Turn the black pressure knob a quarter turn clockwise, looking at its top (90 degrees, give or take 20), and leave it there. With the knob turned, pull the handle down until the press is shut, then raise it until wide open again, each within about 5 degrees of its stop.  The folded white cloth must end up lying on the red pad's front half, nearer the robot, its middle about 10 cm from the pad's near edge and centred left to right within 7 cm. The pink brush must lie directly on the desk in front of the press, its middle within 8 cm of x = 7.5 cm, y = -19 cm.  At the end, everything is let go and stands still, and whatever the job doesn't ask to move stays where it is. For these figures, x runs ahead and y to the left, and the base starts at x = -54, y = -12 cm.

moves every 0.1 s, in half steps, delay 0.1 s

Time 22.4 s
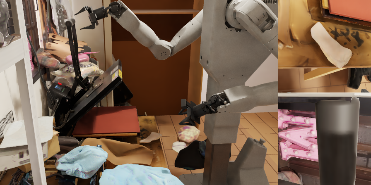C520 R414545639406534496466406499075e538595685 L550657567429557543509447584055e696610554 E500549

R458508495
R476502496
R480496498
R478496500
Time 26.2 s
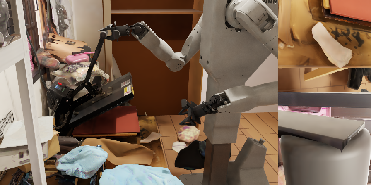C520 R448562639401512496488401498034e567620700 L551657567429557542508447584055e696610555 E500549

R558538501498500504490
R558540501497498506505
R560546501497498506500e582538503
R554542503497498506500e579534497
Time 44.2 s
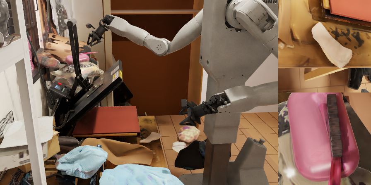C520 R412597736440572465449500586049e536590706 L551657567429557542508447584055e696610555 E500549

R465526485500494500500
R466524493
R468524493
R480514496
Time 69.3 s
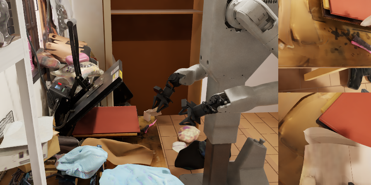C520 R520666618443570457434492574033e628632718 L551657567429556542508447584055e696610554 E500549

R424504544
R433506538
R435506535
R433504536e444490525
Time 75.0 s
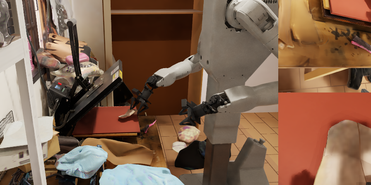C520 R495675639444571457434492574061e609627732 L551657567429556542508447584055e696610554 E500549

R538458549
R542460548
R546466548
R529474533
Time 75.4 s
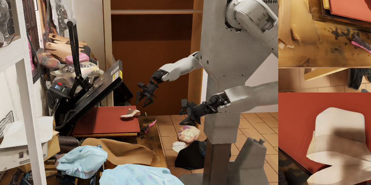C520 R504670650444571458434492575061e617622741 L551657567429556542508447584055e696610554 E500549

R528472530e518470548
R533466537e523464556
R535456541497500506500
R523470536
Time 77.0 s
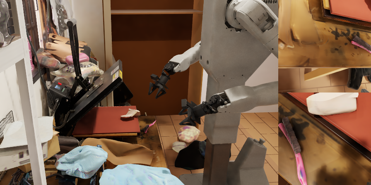C520 R522664668444572459434491575061e631606763 L551657567429556542508447584055e696610554 E500549

R488480495496500506500e492496505
R487480493496500506500
R486480495
R489482493
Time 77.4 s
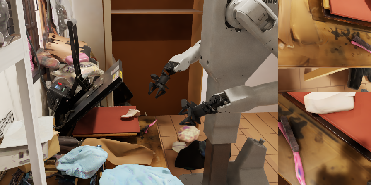C520 R522663668444572459434491575061e630605764 L551657567429556542508447584055e696610554 E500549

R493486493
R494492496
R496496500
hold
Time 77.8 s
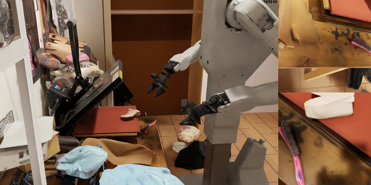C520 R521662667443570458434491575061e630605764 L551657567429556542508447584055e696610554 E500549

hold
hold
R479518488500498498493
R458536476499498494493
R459530482498500496495
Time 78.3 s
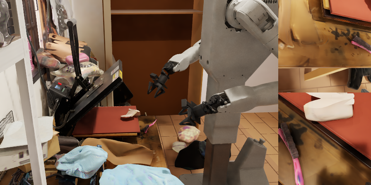C520 R518665666444571457434493574055e628607762 L551657567429556542508447584055e696610554 E500549

R458526480498500496490
R458536474499496494490
R469538485501498494494
R456526480498498498490
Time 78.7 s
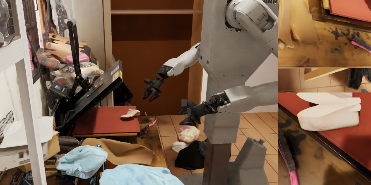C520 R510671662447572456433496574044e620613756 L551657567429556542508447584055e696610554 E500549

R452532472498496496490
R465536487501498494494
R458526480498500496490
R456534470497496494490
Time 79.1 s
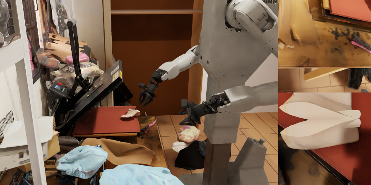C520 R503675657449572453431498573029e613617750 L551657567429556542508447584055e696610554 E500549

R467538485501498494495e460510477
R462518471
R454508454
R447518457
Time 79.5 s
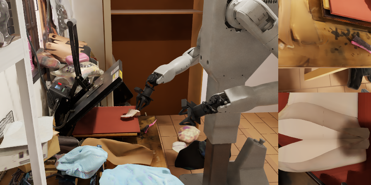C520 R496682654451574454431500572023e606619744 L551657567429556542508447584055e696610554 E500549

R456518450
R467526461
R474532474
R487524485
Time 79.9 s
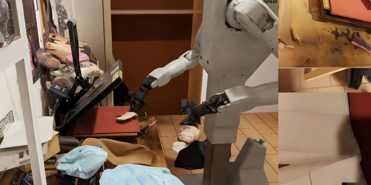C520 R487685645450573453431499572023e599623736 L551657567429556542508447584055e696610554 E500549

R487518493
R486518497
R484518499
R486518503
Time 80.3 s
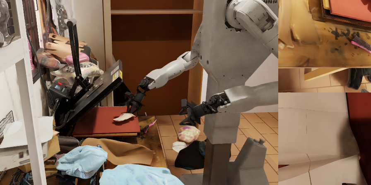C520 R483685643450572452431500572023e596623733 L551657567429556542508447584055e696610554 E500549

R490516503
R492516505
R492516505
R492516505
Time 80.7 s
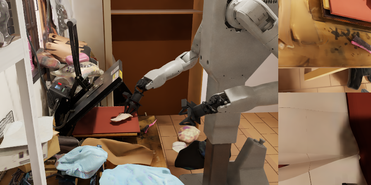C520 R480685643450572452431500572023e593623732 L551657567429556542508447584055e696610554 E500549

R496516506
R499516506
R505516506
R505516506
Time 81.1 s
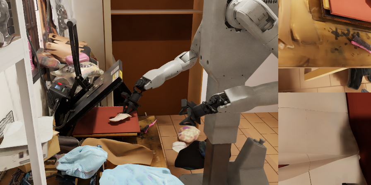C520 R479686643450572452431500572023e592623731 L551657567429556542508447584055e696610554 E500549

R507516507
R507516507
R507516507
R506514504
R506510503
R506508503
R508508501
R506508501
R506506501
R506506501
R504504502
R504504500
R504504500
R504504500
R504504500
R504504500
R504504500
R504504502
R504504500
R504504500
R504504500
R504504500
R504504500
R504504500
R513494513
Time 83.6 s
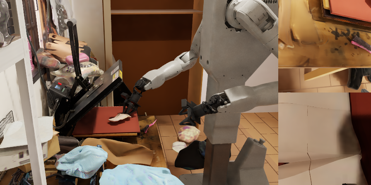C520 R479686643450573453431500572023e593623731 L551657567429556542508447584055e696610554 E500549

R524484526
R517460515
R494430496
R463430459495500508500
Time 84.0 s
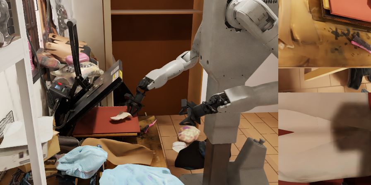C520 R487687647455578456430500572023e594623733 L551657567429556542508447584055e696610554 E500549

R437438432493500509500
R446454445493500509500
R461482461493500507500
R468510475493500507500
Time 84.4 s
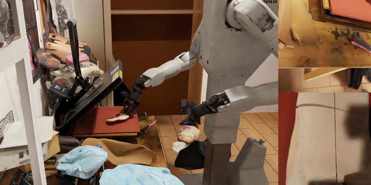C520 R479681638453575454430501572023e590624728 L551657567429556542508447584055e696610554 E500549

R477514488496500506500
R479500490496500506500
R484510499
R487508511
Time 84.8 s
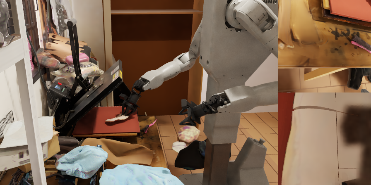C520 R476686637452574452430501572023e589624726 L551657567429556542508447584055e696610554 E500549

R494506524
R500504526
R500506526
R498504528
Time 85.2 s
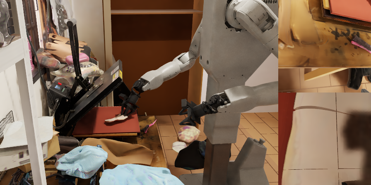C520 R476686638452572451430502571024e589624727 L551657567429556542508447584055e696610554 E500549

R497506530
R497506534
R497504536e500490524
R497506538e500490526
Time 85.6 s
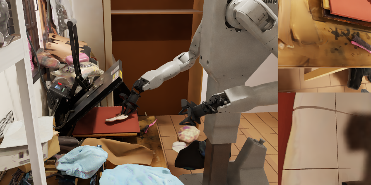C520 R477686640452572450430502571023e589623728 L551657567429556542508447584055e696610554 E500549

R495504532
R494504524
R494506518
R494504518
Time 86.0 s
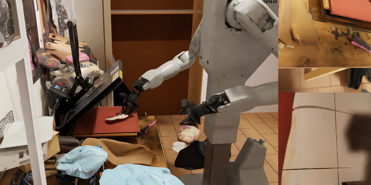C520 R477686642452572450430502571024e590622731 L551657567429556542508447584055e696610554 E500549

R494504518
R495504516
R495504514
R495504516
R495504514
R495504514
R495504514
R495504514
R495504514
R495504514
R495504514
R506504519
R518504522
R528504524
R534504521
R533464517500500498506
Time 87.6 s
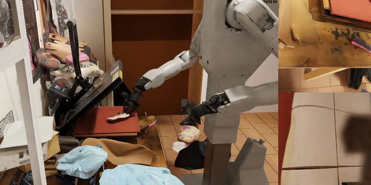C520 R480686645450572452430500572024e593622735 L551657567429556542508447584055e696610554 E500549

R531424515500500498506
R540408525498500502511
R544402530493500507508
R549422536493500507513
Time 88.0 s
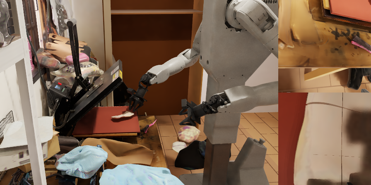C520 R491676651453576455431500572035e600619743 L551657567429556542508447584055e696610554 E500549

R553442535496498506509
R546450530496498506506
R544444526494498505509
R540440527494500505509e529456559
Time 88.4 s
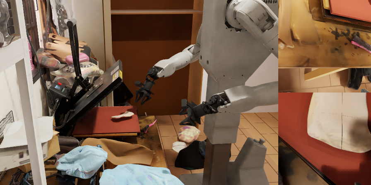C520 R503671659454576455430500572046e609613755 L551657567429556542508447584055e696610554 E500549

R536442527495500508505e523454558
R517452515495498508500
R514456505493498507509
R512456501494500505509
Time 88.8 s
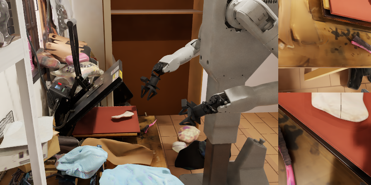C520 R510667666454577456431499572054e614606763 L551657567429556542508447584055e696610554 E500549

R510452501493498507506
R508460503493498507500
R502462500493500507500
R501462494494500505500e494478522
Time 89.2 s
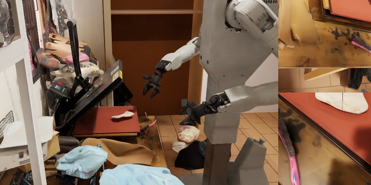C520 R515664669453577456431499572059e617603767 L551657567429556542508447584055e696610554 E500549

R499462492494498505500e490476521
R494462496493498507500
R493460493493500509500
R493460491493500507500
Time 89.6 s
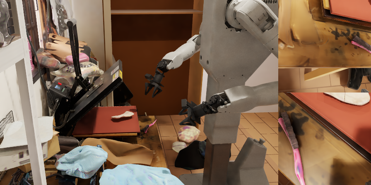C520 R516663671453576456431499572059e617599770 L551657567429556542508447584055e696610554 E500549

R495468488494498505500
R489470485494498505500
R485470485493500507500
R485468485491500507500
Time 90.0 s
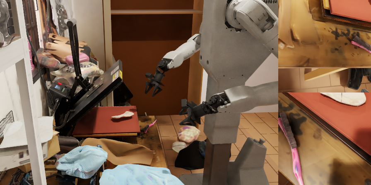C520 R518663671453577456431499572059e618598771 L551657567429556542508447584055e696610554 E500549

R487470483491498507500e492496503
R487468483491498507500
R489478491496500504500
R493486493
R496494496
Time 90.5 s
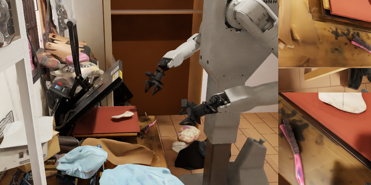C520 R517660670452575454430500572059e617598771 L551657567429556542508447584055e696610554 E500549

R498496498
R498496498
hold
hold
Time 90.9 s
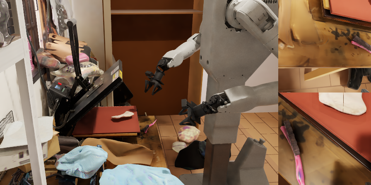C520 R516659669452574453430500572059e617598771 L551657567429556542508447584055e696610554 E500549

hold
hold
hold
hold
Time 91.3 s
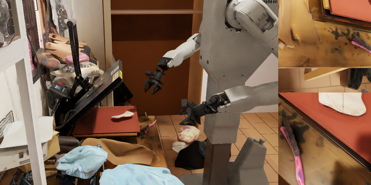C520 R516659669452574453430500572059e617598771 L551657567429556542508447584055e696610554 E500549

hold
hold
hold
hold
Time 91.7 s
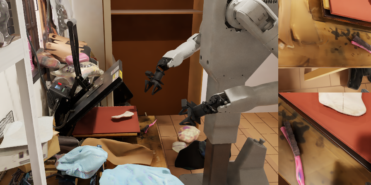C520 R516659669452574453430500572059e617598771 L551657567429556542508447584055e696610554 E500549

hold
hold
hold
hold
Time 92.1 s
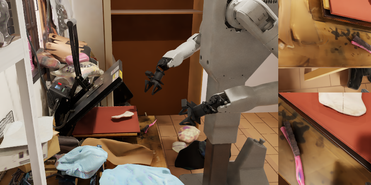C520 R516659669452574453430500572059e617598771 L551657567429556542508447584055e696610554 E500549

done
